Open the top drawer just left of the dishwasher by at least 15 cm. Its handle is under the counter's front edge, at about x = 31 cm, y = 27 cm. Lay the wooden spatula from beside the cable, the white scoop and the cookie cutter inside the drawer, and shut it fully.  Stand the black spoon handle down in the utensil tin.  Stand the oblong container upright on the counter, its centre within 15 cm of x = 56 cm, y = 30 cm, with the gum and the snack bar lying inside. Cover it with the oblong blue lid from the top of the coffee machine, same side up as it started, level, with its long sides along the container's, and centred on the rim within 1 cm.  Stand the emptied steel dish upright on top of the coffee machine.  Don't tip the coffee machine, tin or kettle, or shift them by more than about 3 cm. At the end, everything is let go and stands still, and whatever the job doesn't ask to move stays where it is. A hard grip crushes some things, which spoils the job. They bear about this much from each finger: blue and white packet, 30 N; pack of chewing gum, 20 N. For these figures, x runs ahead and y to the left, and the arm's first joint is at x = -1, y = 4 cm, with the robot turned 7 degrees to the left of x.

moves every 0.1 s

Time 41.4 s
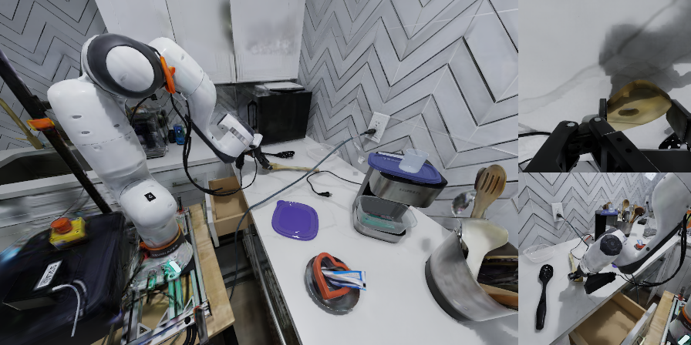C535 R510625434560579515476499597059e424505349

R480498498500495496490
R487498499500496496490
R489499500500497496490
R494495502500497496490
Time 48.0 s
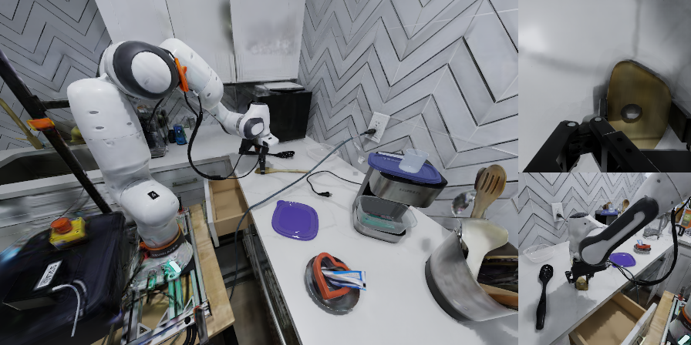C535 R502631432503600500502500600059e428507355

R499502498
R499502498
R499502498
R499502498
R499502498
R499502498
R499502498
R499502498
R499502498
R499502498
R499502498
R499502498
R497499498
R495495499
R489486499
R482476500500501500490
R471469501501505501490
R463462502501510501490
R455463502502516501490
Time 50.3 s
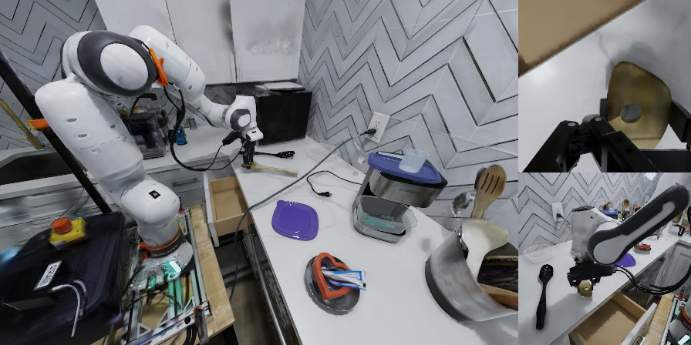C535 R483622433500600500524500597059e419503346

R464482498502518501490
R460481499503519501490
R457480499503522501490
R464481499502519501490
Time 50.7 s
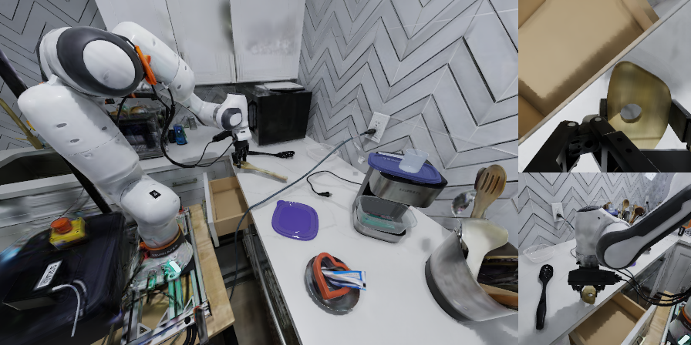C535 R472621433497600501542500591059e415503341

R460480499502520501490
R458480499502522501490
R464482498502518501490
R461482498502519501490
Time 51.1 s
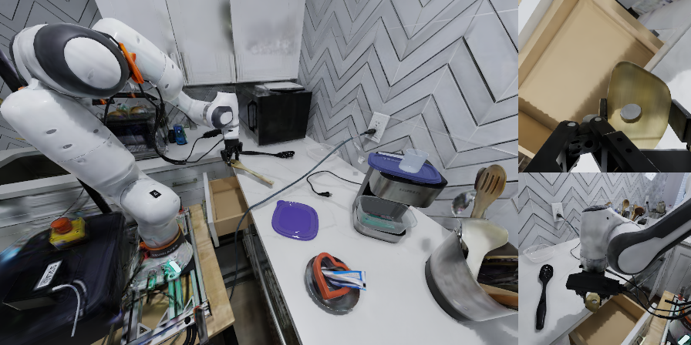C535 R461619433496600503558500582059e410502336

R458481498503522501490
R465483498502519500490
R462485499502519500490
R459488499502521501490
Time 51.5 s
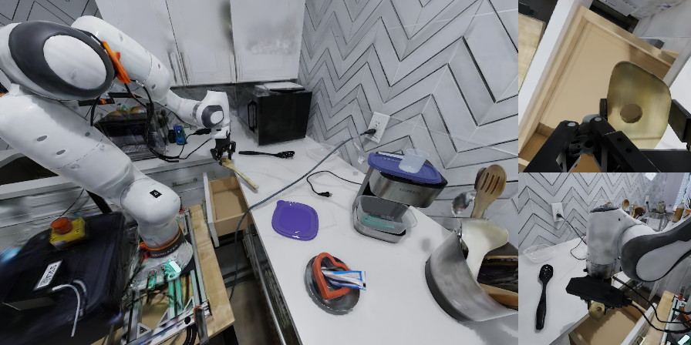C535 R450617433494600505572501570059e406502331

R461502503502519501490
R465515507502515500490
R478514507502510499490
R487523511502506499490
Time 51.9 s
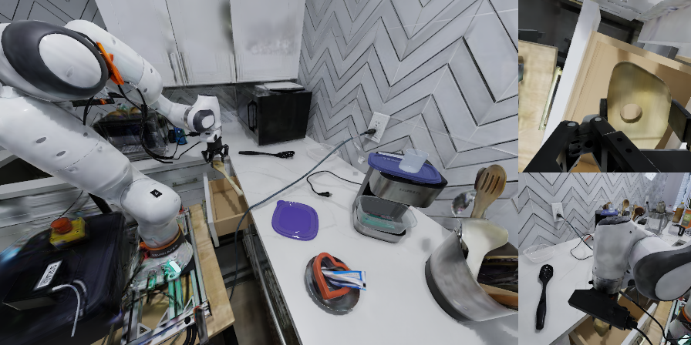C535 R440621433494600505580502561059e404503330

R493529515502504499490
R494537519502503499490
R495529518
R495532518501500499490
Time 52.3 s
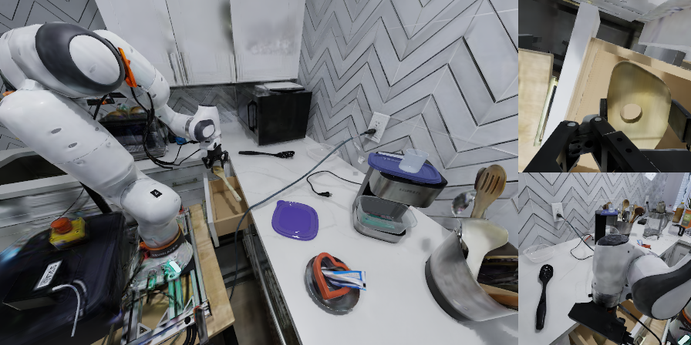C535 R438632435494600506580501559059e407502338

R496534518502498499490
R497531517502497499490
R502530510501492498490
R507527504500487497490
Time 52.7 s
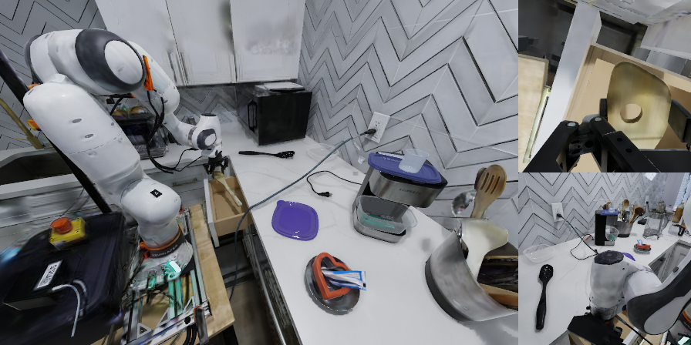C535 R437642436493600505578502563059e411503346

R515521496500480496490
R521515489500476495490
R526510485500474495490
R527507482500473494490
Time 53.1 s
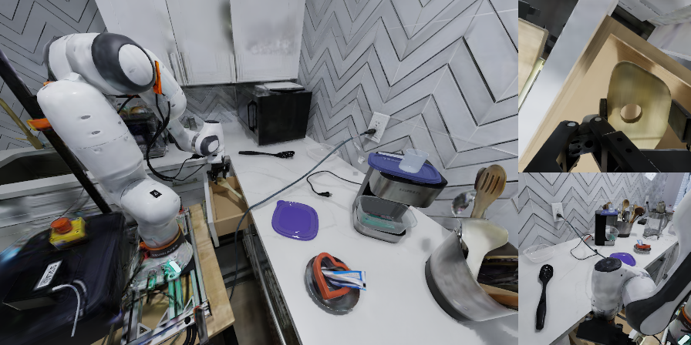C535 R441649431494600502562502579059e414504350

R526508482500474494490
R525509482500474494490
R522514485500478495490
R519519488500481496490
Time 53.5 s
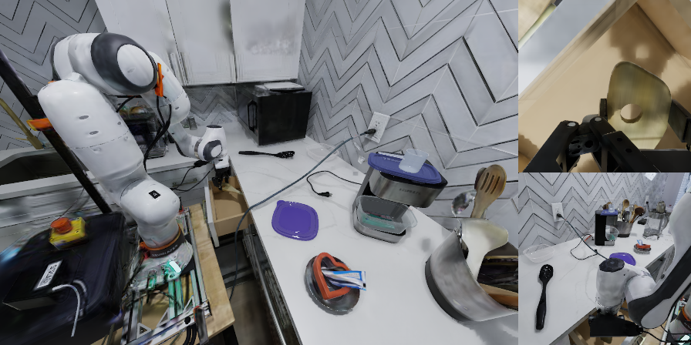C535 R446653424497600499542502591059e416504351

R515527493501486497490
R513533497501490497490
R511536499501493498490
R509534501501495498490
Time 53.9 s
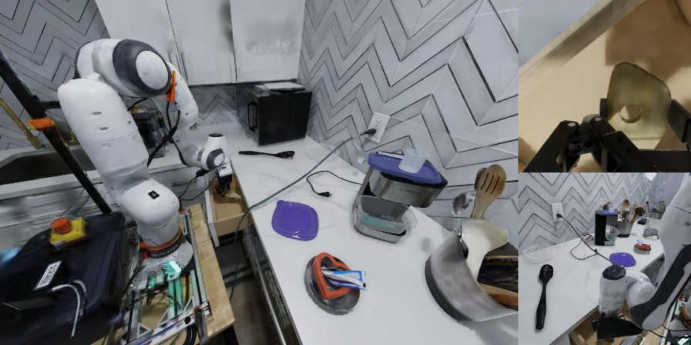C535 R448663420499600498533502594059e421506357

R508529503502496498490
R507518506502498498490
R507513508
R507510509502499498490
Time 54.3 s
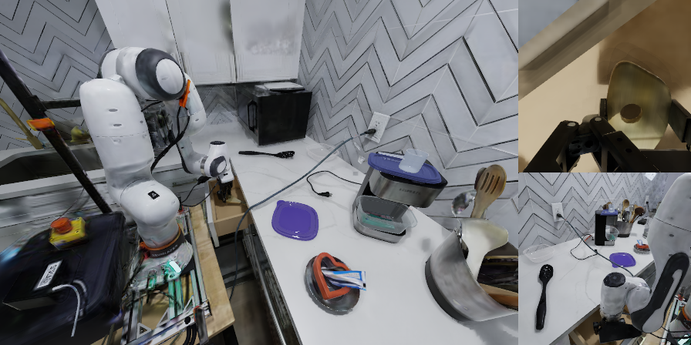C535 R449670418499600498530502595059e426509364

R507508510502499498490
R506508511
R506508511
R505505512
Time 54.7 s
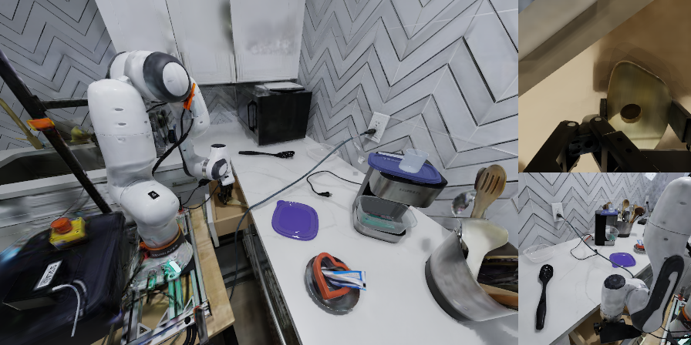C535 R450673417499600498529502596059e429511366

R505505512
R504506513502499498490
R504504513503499498490
R503502513503499499490
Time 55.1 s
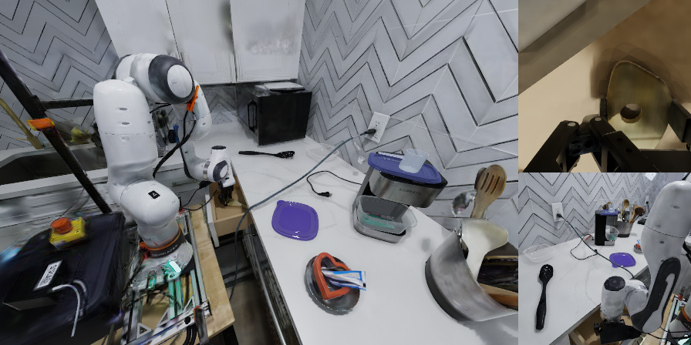C535 R450675417499600498529502596059e430512368

R503500513
R503499513
R503498513
R503498513
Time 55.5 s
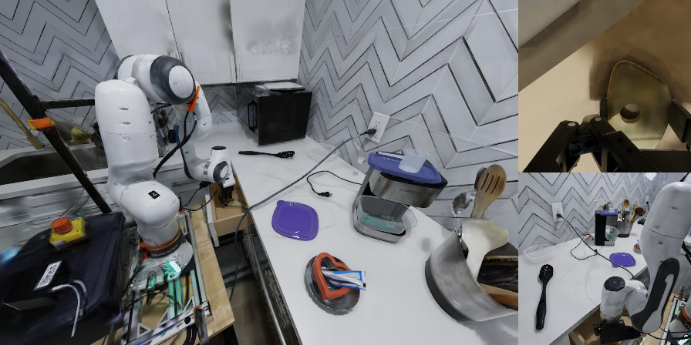C535 R450676418499600499529501596059e430512369

R503498511
R502499507
R501499504
hold
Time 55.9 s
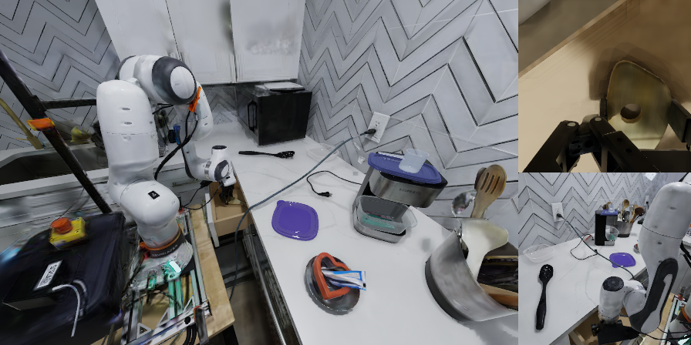C535 R451675421500600500528500596059e431512369

hold
hold
hold
R500500499500500500514
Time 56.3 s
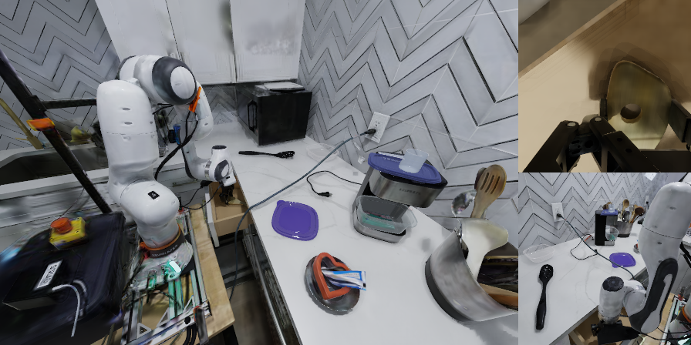C535 R451675421500600500528500596059e431512369

R500500499500500499512
R500500499500500500512
R500500499499500500505
hold
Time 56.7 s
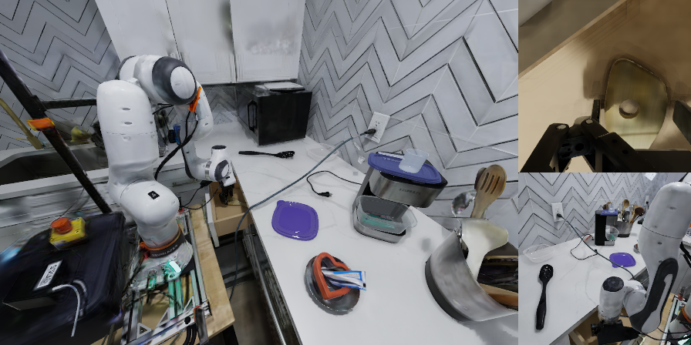C535 R451675421500600501528500596070e431512369

hold
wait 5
R499495500
R499489500
R498475501
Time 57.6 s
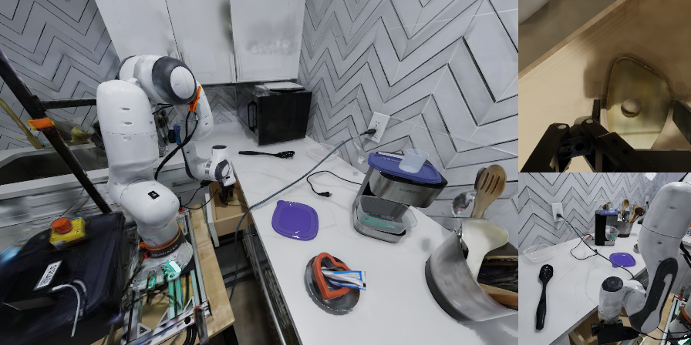C535 R451675420499600499529501596070e430512368

R497461501
R496445501
R497434499
R497426497
